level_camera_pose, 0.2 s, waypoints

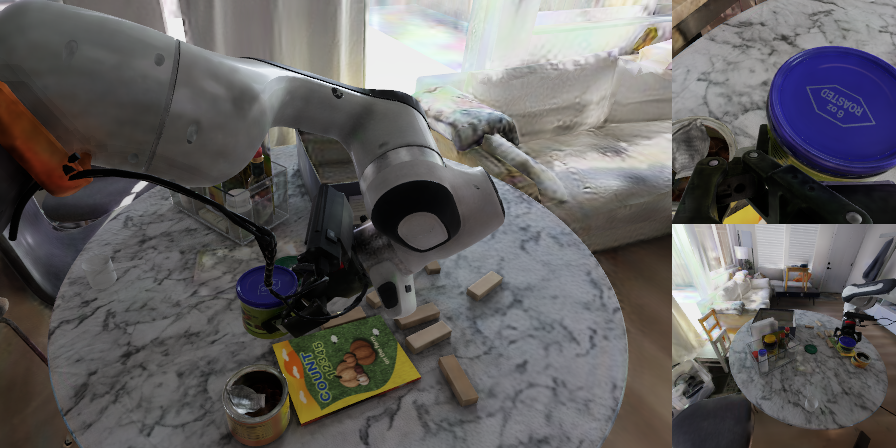R -90 472 452, -82 58 3, 6 3 100, 85. Camera 573, 1 58 81, 100 -1 0
R478618363418558503506503600085

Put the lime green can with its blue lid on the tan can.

R476616339419559505506500600044
